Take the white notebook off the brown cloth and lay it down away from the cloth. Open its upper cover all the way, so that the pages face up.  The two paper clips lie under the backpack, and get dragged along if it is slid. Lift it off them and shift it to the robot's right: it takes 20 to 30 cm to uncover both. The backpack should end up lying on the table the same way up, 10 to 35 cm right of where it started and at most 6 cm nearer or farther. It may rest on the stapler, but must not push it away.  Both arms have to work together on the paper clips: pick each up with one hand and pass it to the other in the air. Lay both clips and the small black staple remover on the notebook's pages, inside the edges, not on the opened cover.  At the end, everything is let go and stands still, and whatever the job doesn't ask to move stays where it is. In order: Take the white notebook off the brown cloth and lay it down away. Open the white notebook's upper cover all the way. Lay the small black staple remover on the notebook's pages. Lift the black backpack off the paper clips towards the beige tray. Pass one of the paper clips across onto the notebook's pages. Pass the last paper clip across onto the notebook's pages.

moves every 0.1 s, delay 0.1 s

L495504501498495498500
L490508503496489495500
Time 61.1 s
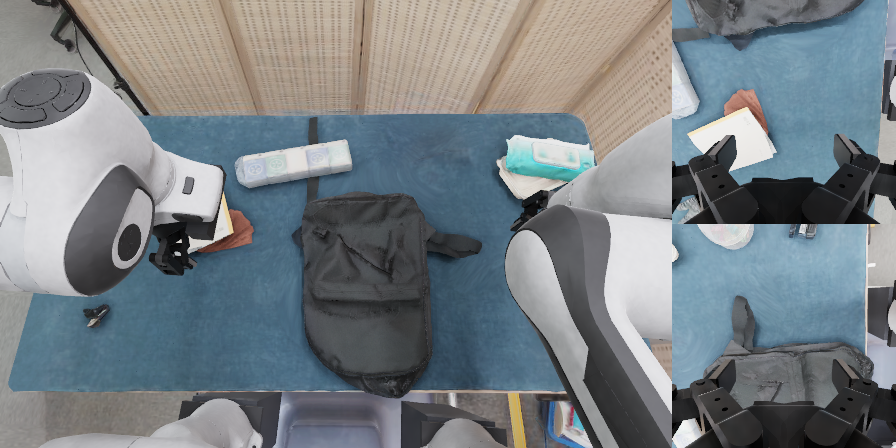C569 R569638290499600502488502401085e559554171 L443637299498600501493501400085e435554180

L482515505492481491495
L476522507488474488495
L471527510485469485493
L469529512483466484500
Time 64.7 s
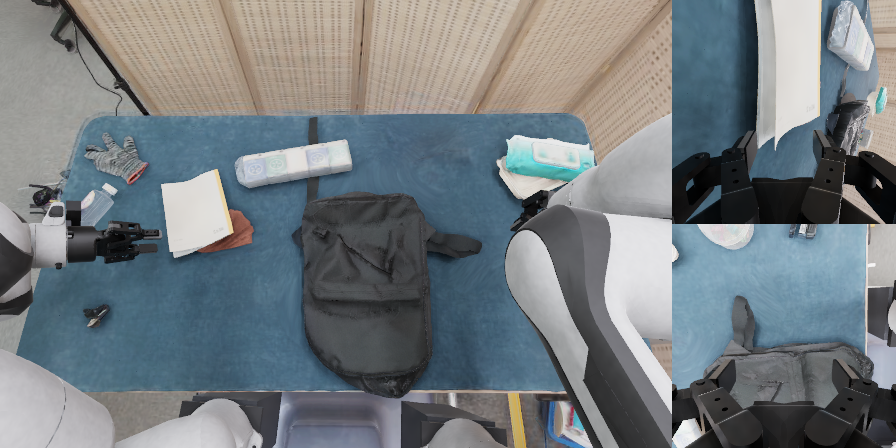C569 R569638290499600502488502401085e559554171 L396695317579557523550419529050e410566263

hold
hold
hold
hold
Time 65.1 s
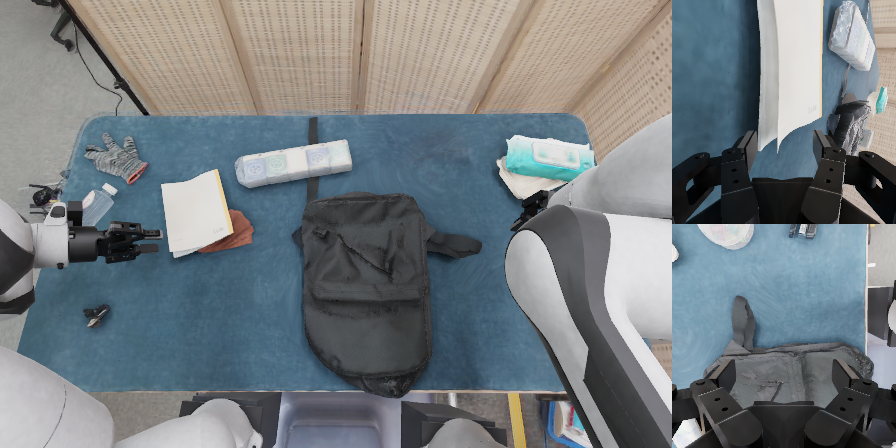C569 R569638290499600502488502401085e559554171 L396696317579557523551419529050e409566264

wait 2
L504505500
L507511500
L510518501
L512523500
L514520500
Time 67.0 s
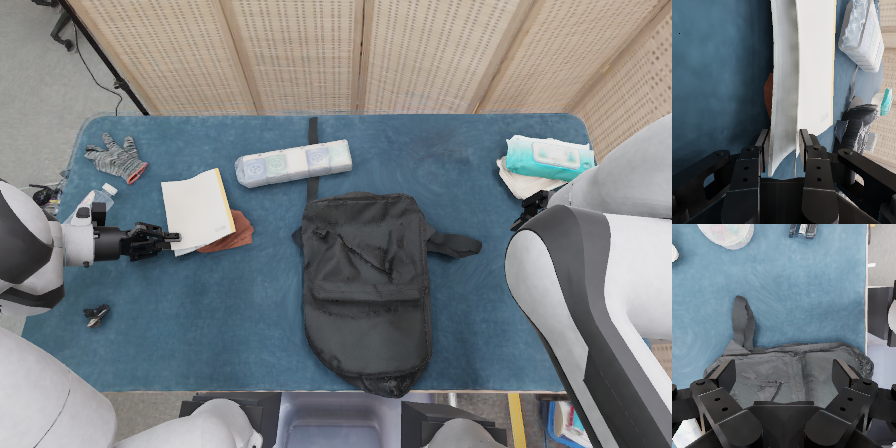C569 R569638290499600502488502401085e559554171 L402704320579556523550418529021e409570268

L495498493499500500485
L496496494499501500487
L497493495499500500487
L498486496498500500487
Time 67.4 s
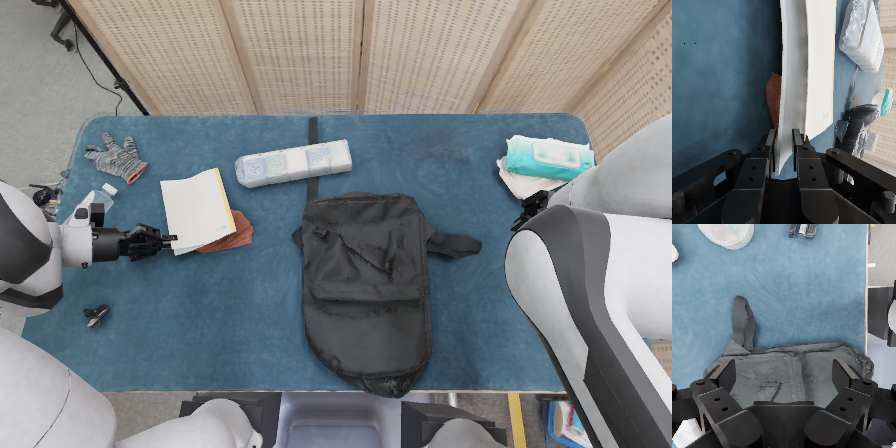C569 R569638290499600502488502401085e559554171 L402704320579557523550418528013e409570268

L499479497
L502469500
L506460501
L512453502497500500490
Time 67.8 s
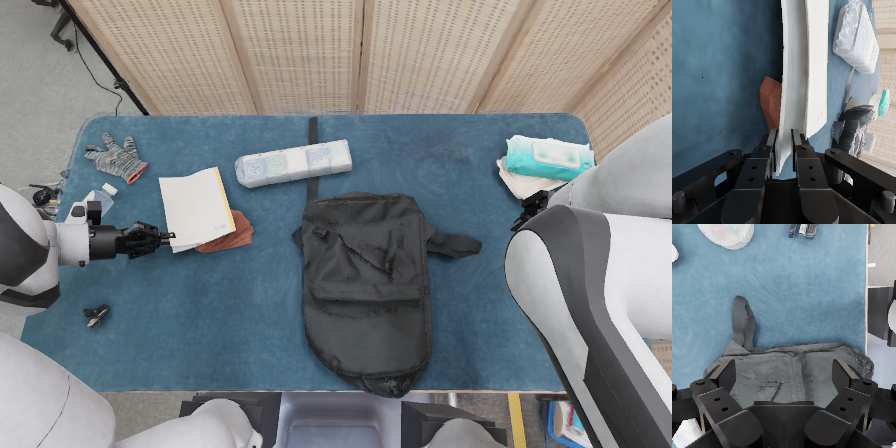C569 R569638290499600502488502401085e559554171 L401701321579556524550418527011e410568266

L518449501496501500489
L519445497496501501490
L517443493496501501492
L512450489496501501493
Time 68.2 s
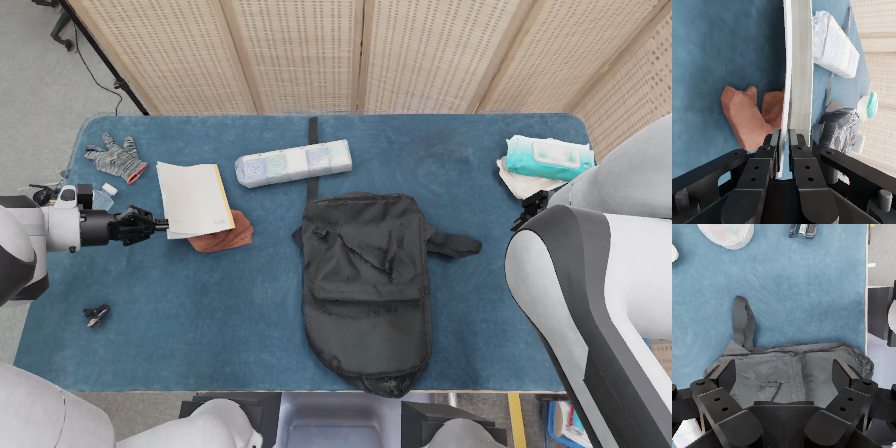C569 R569638290499600502488502401085e559554171 L404689325579556525550417527006e413562260

L509458486496501500494
L508471485496501500494
L508482485496501499494
L509489486496502499494
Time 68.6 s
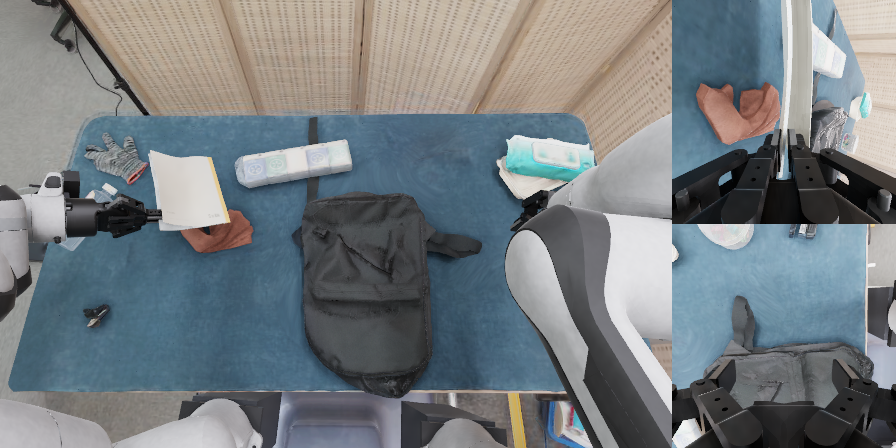C569 R569638290499600502488502401085e559554171 L404679326578557525551418527006e416557253

L509492486496502499494
L509493487496502499494
L508492488496502499494
L507492490497502499494
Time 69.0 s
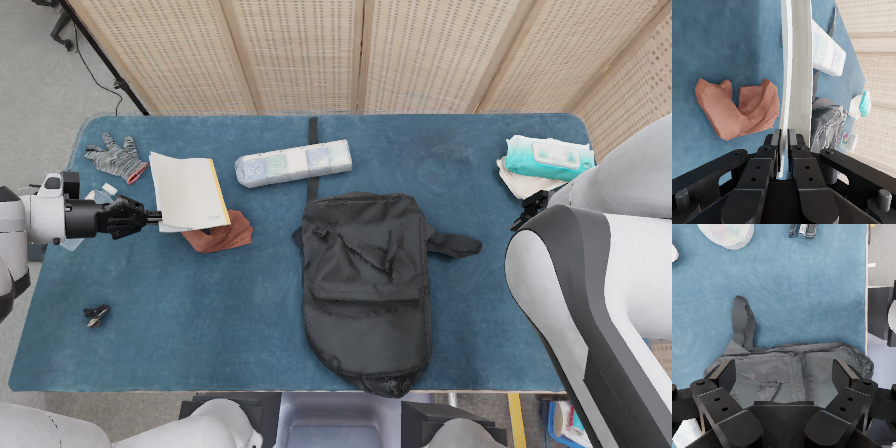C569 R569638290499600502488502401085e559554171 L405678324579557524550418528006e417556252

L505492494
L503494497
L501497499
hold
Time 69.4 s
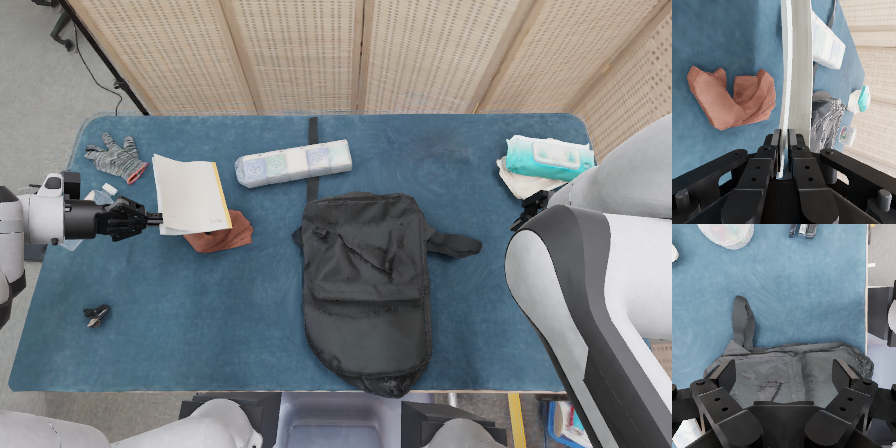C569 R569638290499600502488502401085e559554171 L406676322579557522550419529006e418555251

L499502500
L499503500
L499503501
L498502501
L498502501
L498502501
L498502501
L498502501
L495502490501501501494
L493502479501503501494
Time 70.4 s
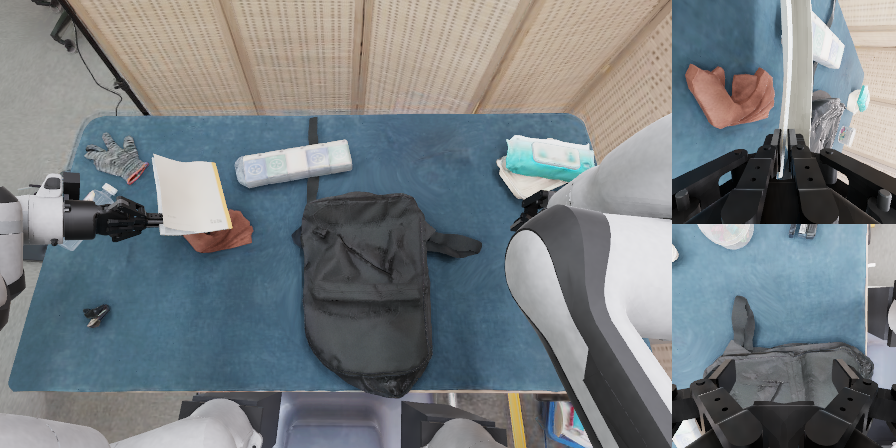C569 R569638290499600502488502401085e559554171 L407676322579557522550419529006e418555250

L488501460503506501494
L485499444505508500494
L483496429506510499494
L482493420507510499494
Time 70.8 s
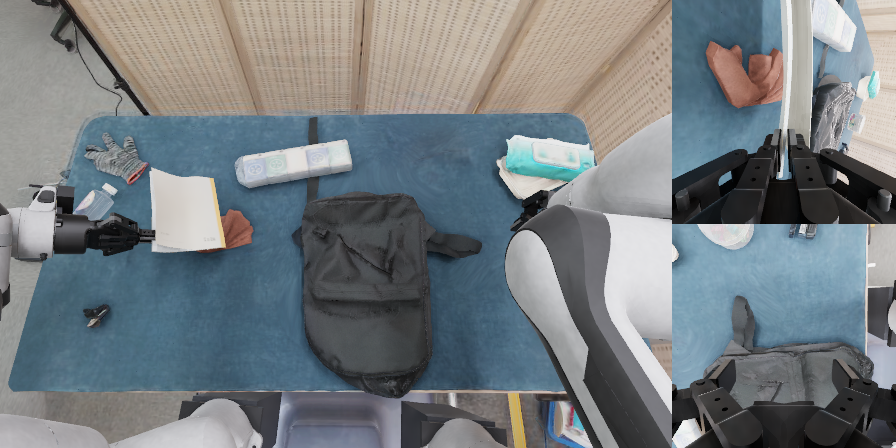C569 R569638290499600502488502401085e559554171 L402678311580558515554420527006e417555249

L482490416508511499494
L484489416509511499494
L485489418509511499494
L486490419509511500494
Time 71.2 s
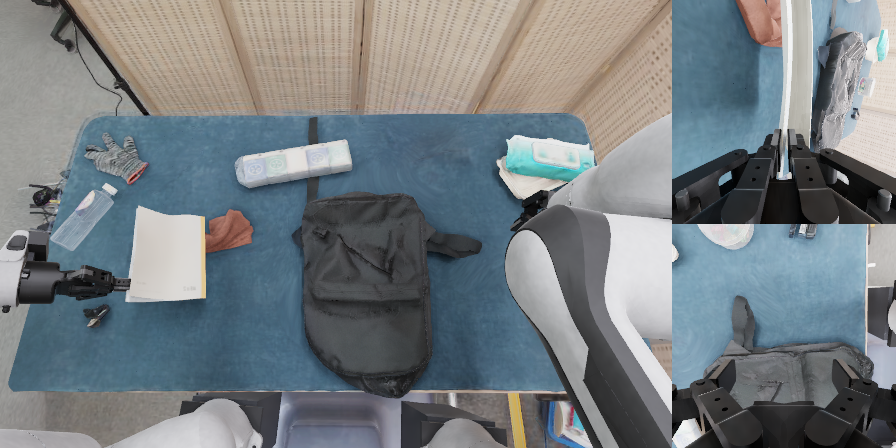C569 R569638290499600502488502401085e559554171 L396678288581558508556419518006e414553243

L487493425509512500494
L488496431509511500494
L492504447508509500494
L495512460506507499494
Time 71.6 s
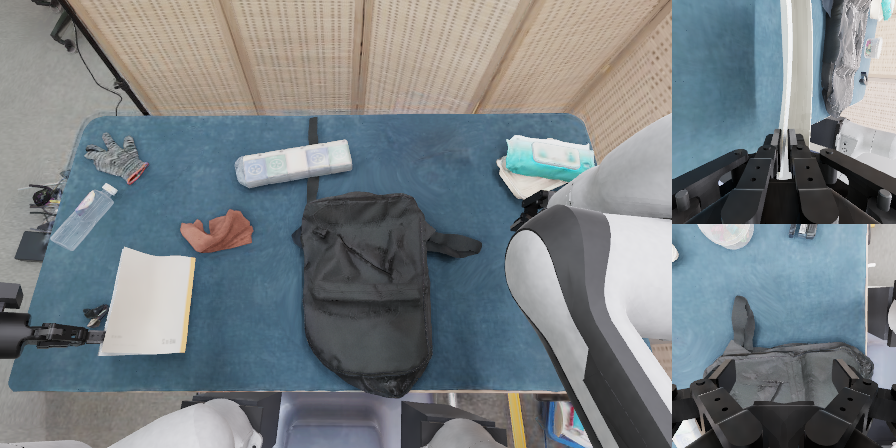C569 R569638290499600502488502401085e559554171 L389677261582558501558419506006e412551236

L500522477505505499494
L501533488504503500494
L500542495502503500494
L499546499
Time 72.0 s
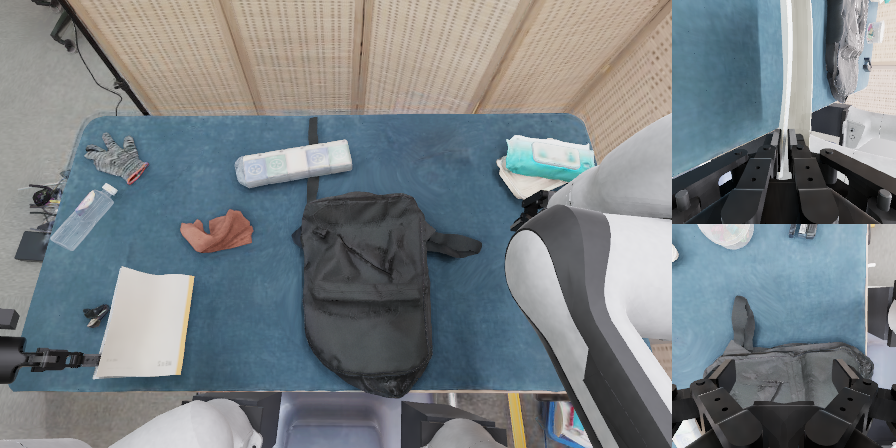C569 R569638290499600502488502401085e559554171 L388681252582558499558418501006e410552236

L495545503
L490542505
L486538506503499499494
L483536507503498500494
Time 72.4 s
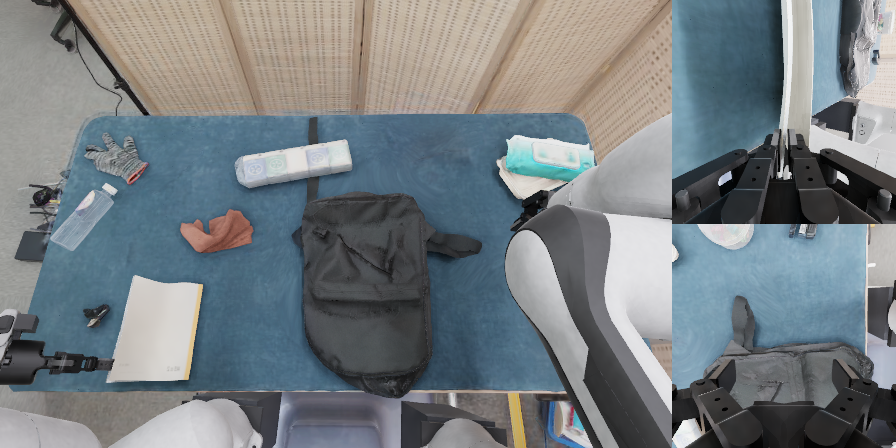C569 R569638290499600502488502401085e559554171 L388691251582557497557418500006e405557244

L485537507502497501514
L487538507501498502507
R487504499500500503495 L488539507501498502514
R474508498500499505495 L490536507
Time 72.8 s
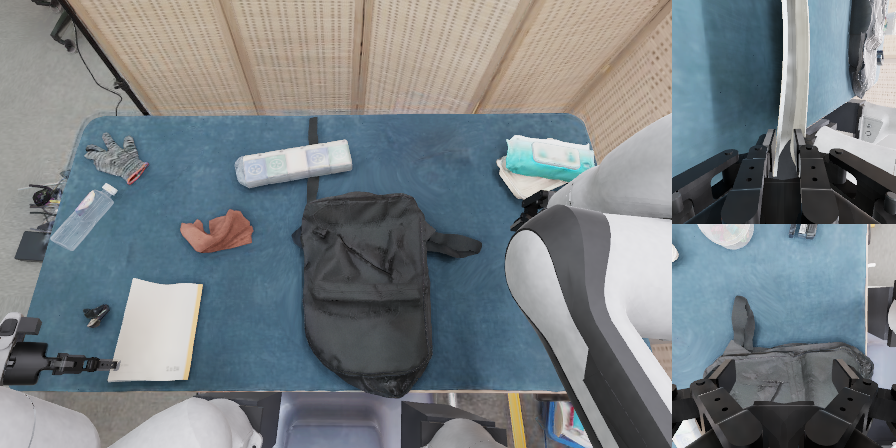C569 R569638290499600502488502401085e559554171 L385698251582557498557418500015e399563250

R451516496500499510487 L485526508503499500507
R433523494501499513492 L478518508503498500500
R420529492501499515483 L474507508504498500500
R414533490501499516491 L473498508504498500500
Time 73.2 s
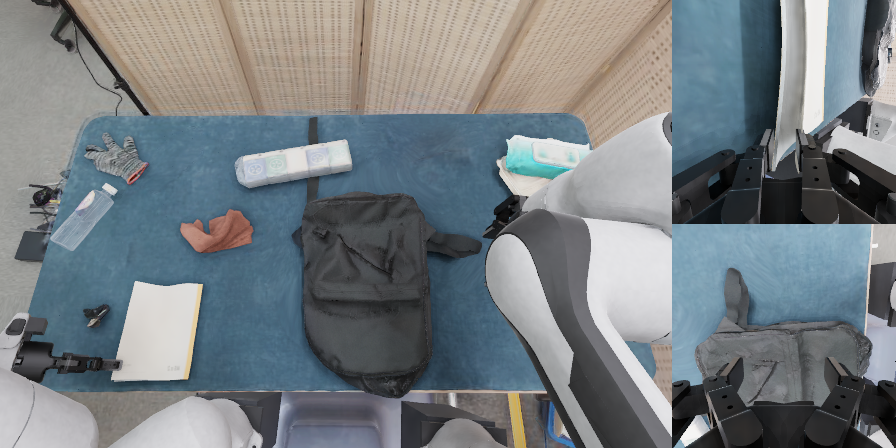C569 R556641290489599502491501400071e561554171 L381704251582558496558418501021e396567254

R412533489501499516482 L480484511504498499500
R413533490501500516491 L487473511504499499500
R414533491500500516482 L493476511504510504500
R414535493499500516491 L497481511504520508500
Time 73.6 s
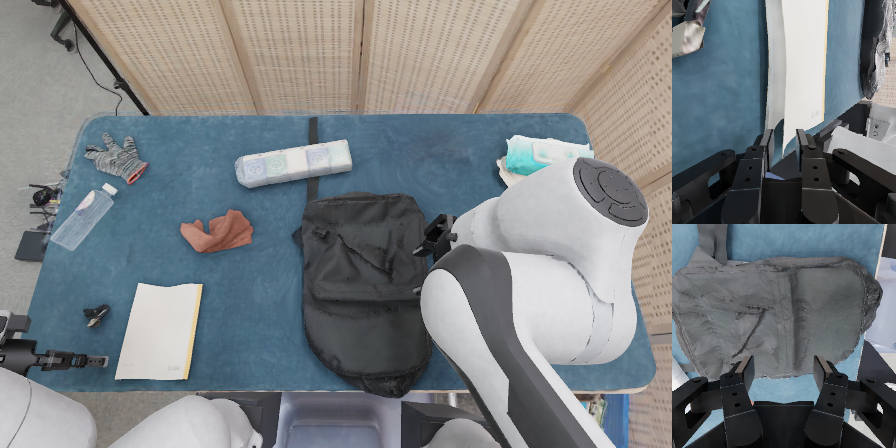C569 R533648287474596503494501400053e566554171 L376702252582558498558418501021e394568254

R414536494499500516482 L501488515505529513500
R414538495499499516490 L503495520506535515500
R414539495499498516482 L507501521507537516500
R415540495499497515491 L509504520507538516500
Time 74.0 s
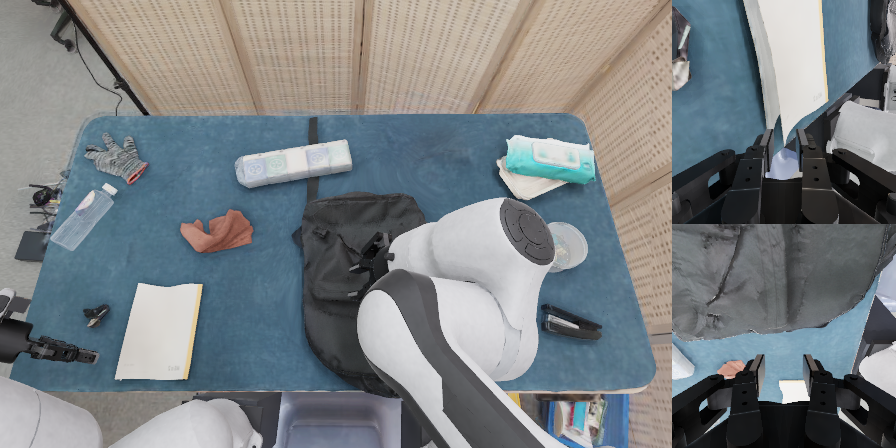C569 R503656284453588504494501400035e570550182 L373697255572566477564425483021e402563253

R416540497499497514482 L509505518507538516492
R414539499499497514491 L508505516507538515492
R413540503499497514481 L508504516508538515491
R413542505500497514490 L508503517508537514500
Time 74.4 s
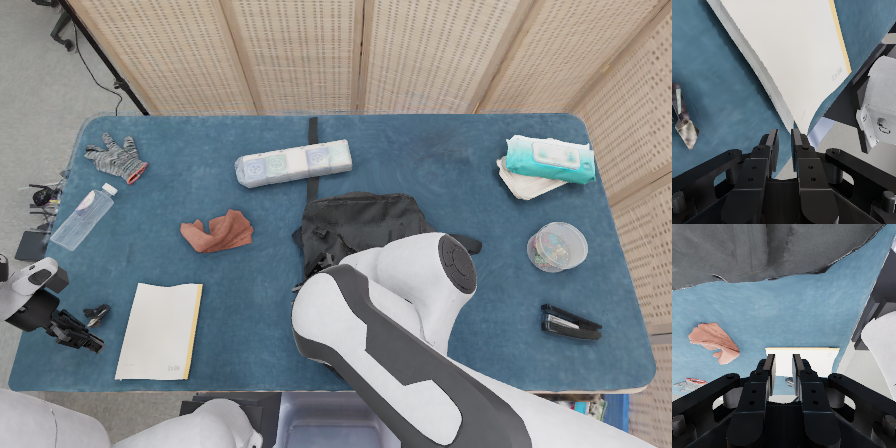C569 R477664279437578502497500400016e564546201 L373699261546577455562436455013e412558252

R415549506500498512484 L508503518508537514495
R416555505501499510494 L508503518507536514500
R420563501500499505494 L509503519507536515494
R422569497 L510503519507536515500
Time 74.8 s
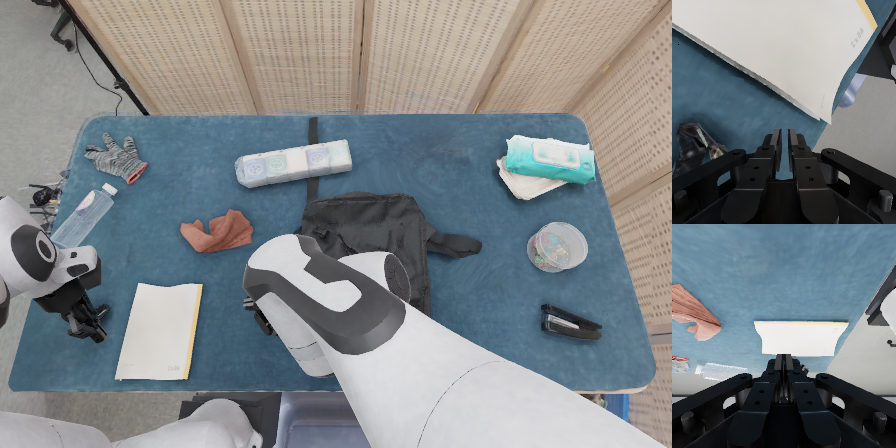C569 R456672278427568501499500400001e549547217 L372700265518583446550445433008e418555250

R430570496 L511503519507535514494
R438569497 L512502518507533513500
R452559499 L512502515507527510500
R463548501 L512501512506522507500
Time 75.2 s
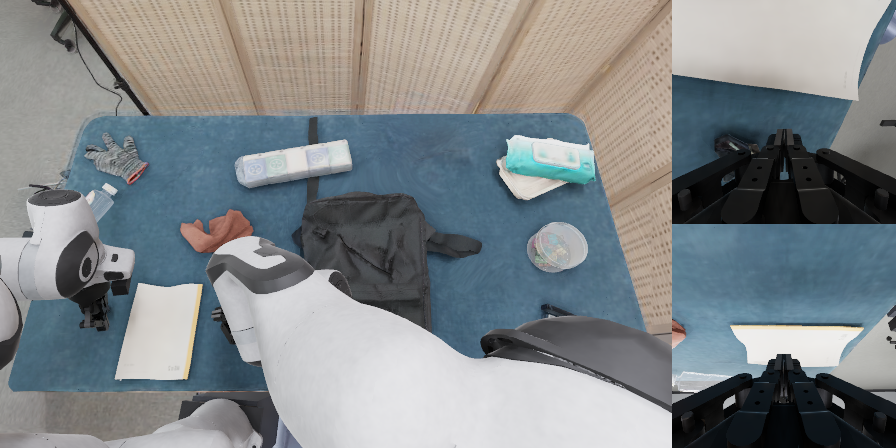C569 R434691274425566499501499400001e528557233 L372701271480584450526455414002e423552246

R476531504 L510500508505513503500
R487517505 L508499504504507501500
R493508505 L507499503504503500498
R497504504 L506499502504501500498
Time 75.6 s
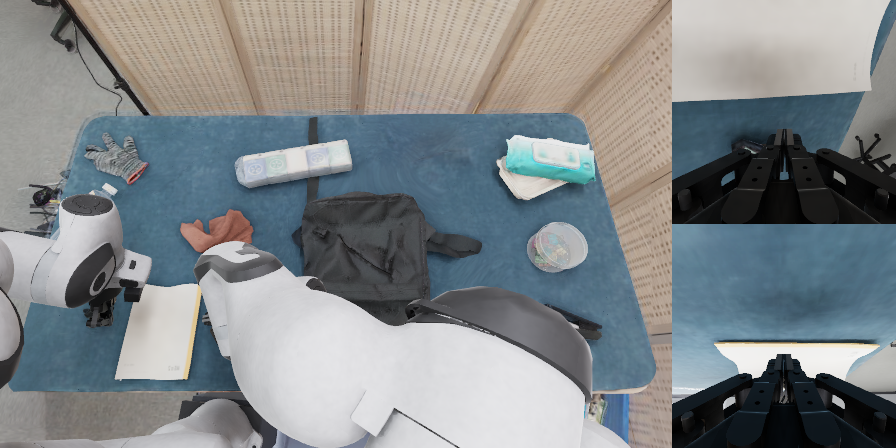C569 R427700273426567498501498400001e519564238 L373702273469584455515457411002e425551245

R498503503 L507499501504500500498
R499504502 L507499501503500499498
R499504501 L506499500
R498504500 L505499500
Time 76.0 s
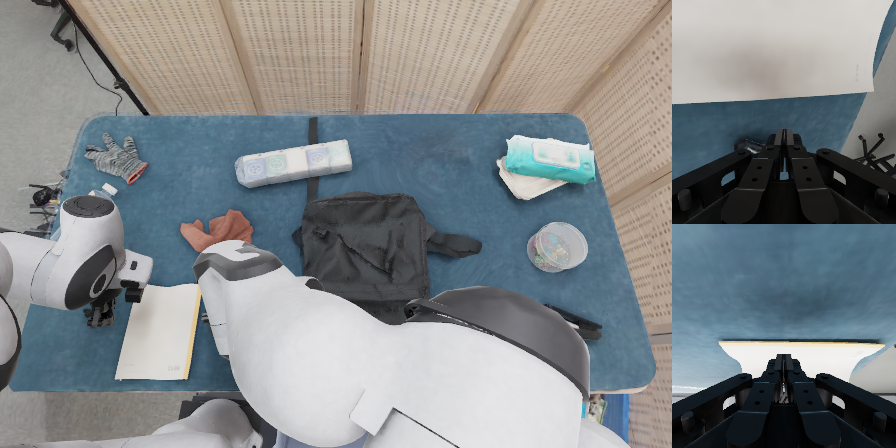C569 R427700275426567500500499400001e519564238 L373702273468585457514459410002e425551244

R498504500 L503499500
R499504500
R499503500
hold
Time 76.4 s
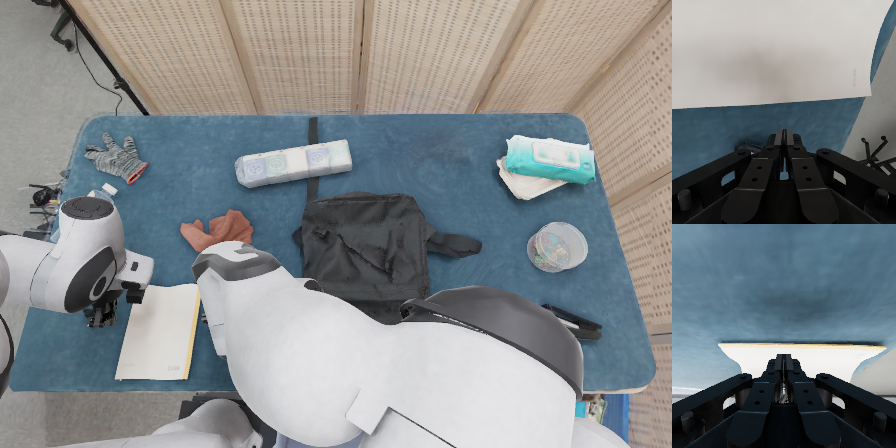C569 R427701274426567500499500400001e518565238 L375701273469585458513460409002e425550242

L498501500
L498501500
R500498500 L498501500
L498501500
L498501500
L498501500
L498501500
hold
R495502496 L502504497
R489505493500502501499 L505508493500501501498
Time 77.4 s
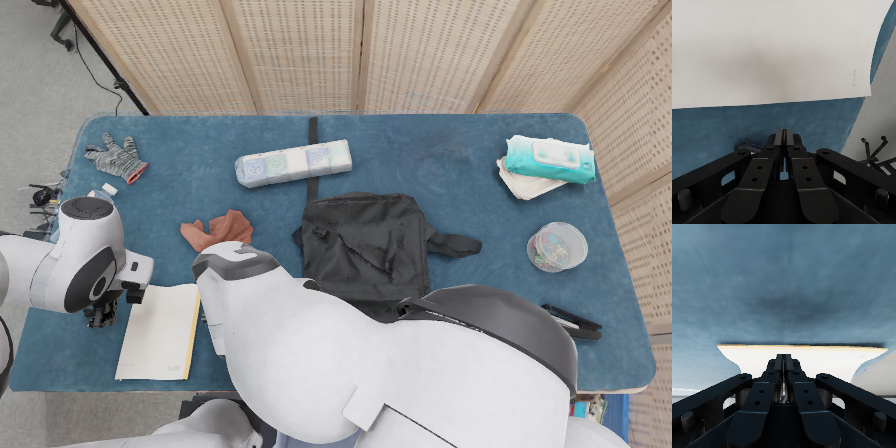C569 R426701274426567500499500400001e518565238 L375701273469585458513460409002e425550242

R484509489 L507511491500502501498
R481513488500502500499 L508513490
R483514489 L508513491
R487516494 L505514494
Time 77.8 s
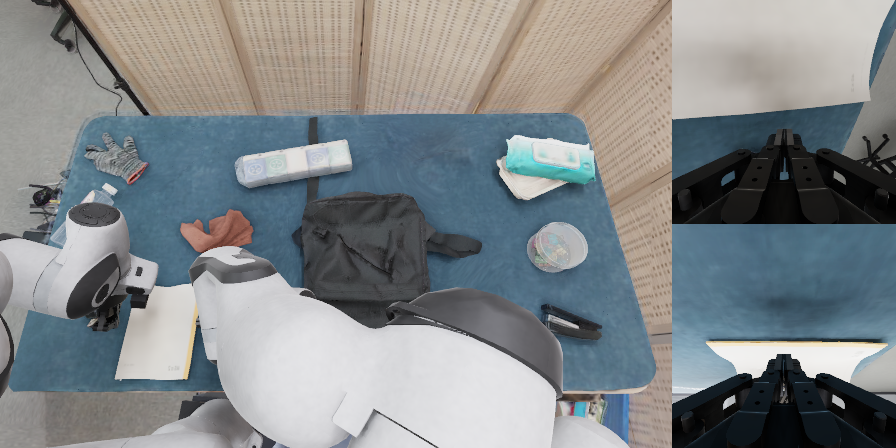C569 R423702271425566502497500400001e516566238 L376703271468585459512461409002e425550242

R492516498 L502514497
R496514502 L501512499
R498512504 L500511499
R498509504 L499509500
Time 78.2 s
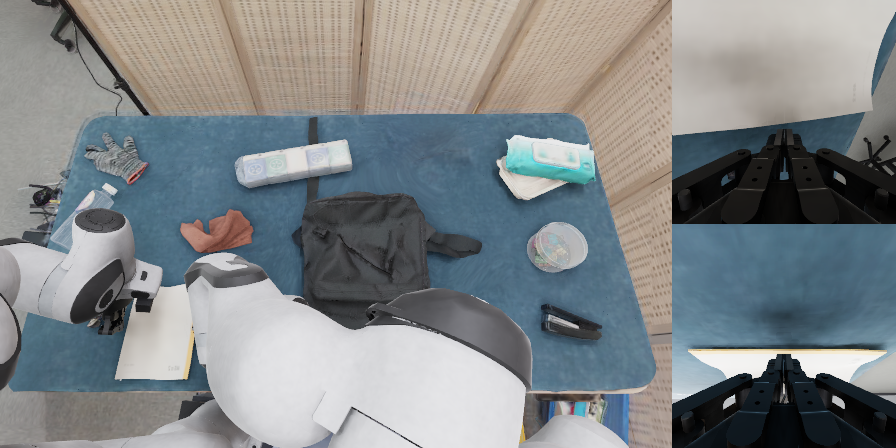C569 R421706269426567502497499400001e513569238 L377706270468585459512461409002e425551244

R498508504 L499507501
R499507504 L498506501
R499507504 L498506501
R499506504 L498507502
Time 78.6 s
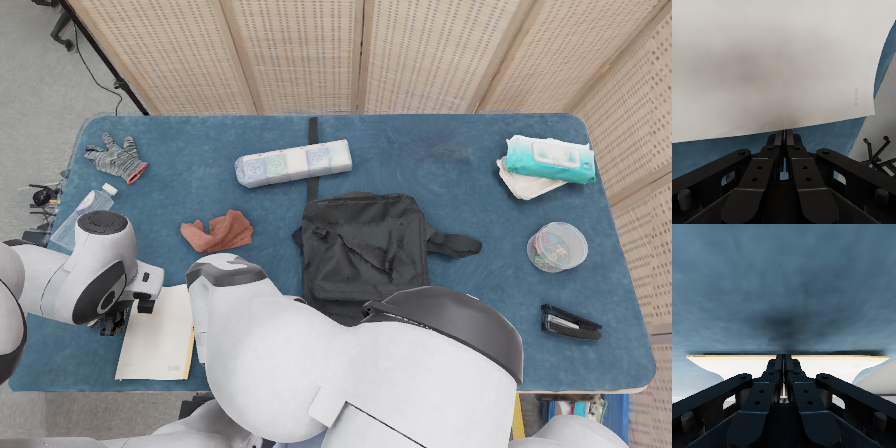C569 R420707269426567502497499400001e512570239 L378707270468585459512461409002e425552246

R499506504 L498507502
R499506504 L498507501
R499506504 L497507502
R499506504 L497507502
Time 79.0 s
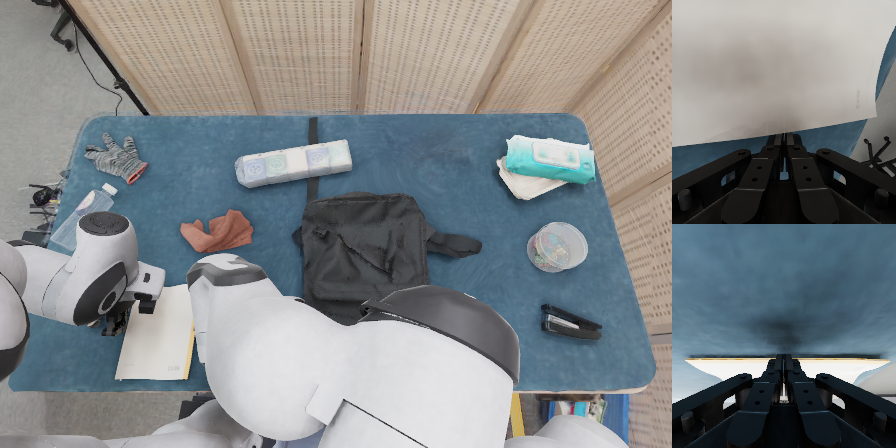C569 R420708269426567502497499400001e512570239 L378708270468585459512461409002e425552247

R498506504 L497506502
R498506504 L497505502
R498505504 L496504502
R498504504 L496504503
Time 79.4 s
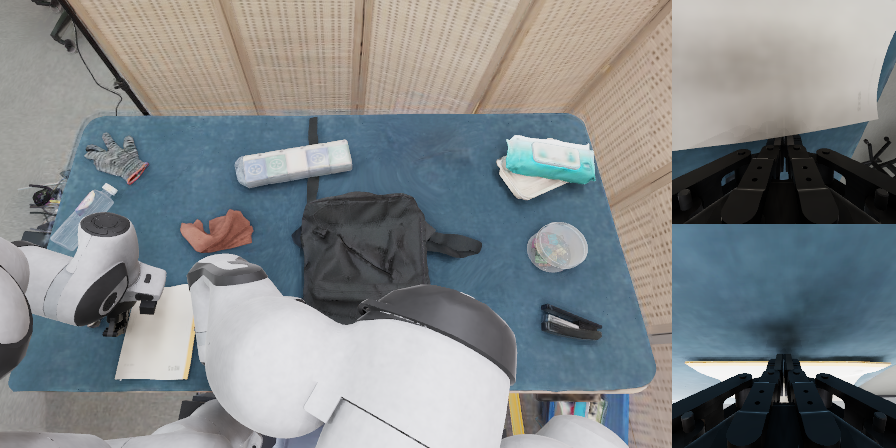C569 R420709269426567502497499400001e512571239 L378708270468585459512461409002e424552248

R498504504 L497504503
R498503504 L498503502
R498503504 L499502501
R498503504
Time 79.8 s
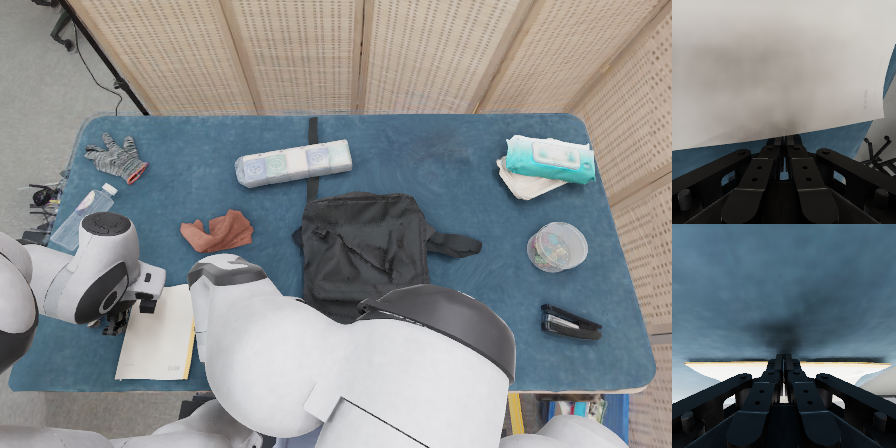C569 R420709269426568502497499400001e512571239 L377709270468585459512461409002e424553249

R498503504
R498503504
R498503504
R498503504
R498503504
R498503504
R498503504
R498503504 L500501500
R498503504 L500502500
R498503504 L500503500
R498503504 L500504500
R498503504 L500504500
R498503504 L500504500
R498503504 L500504500
R498503504 L500504500
R498503504 L500504500
R498503504 L500504500
R498503504 L500504500
R498503504 L500504500
R498503504 L500504500
R498503504 L500504500
R498503504 L500504500
R498503504 L500504500
R498503504 L500504500
R498503504 L500501500
R498503504 L500498500
R498503504 L502498500
R498503504 L504498500
R498503504 L506498500
R498503504 L508497500
R498503504 L510497500
R498503504 L511497500
R498503504 L513497499
R498503504 L515497499
R498503504 L517497499
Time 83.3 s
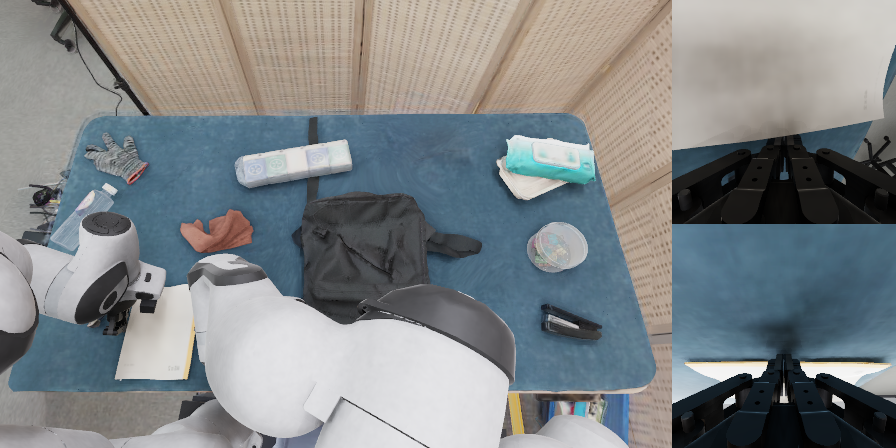C569 R420709269426568502497499400001e512571239 L377709270468585459513461409002e424553249

R498503504 L519497499
R498503504 L521497499
R498503504 L522497498
R498503504 L521497498
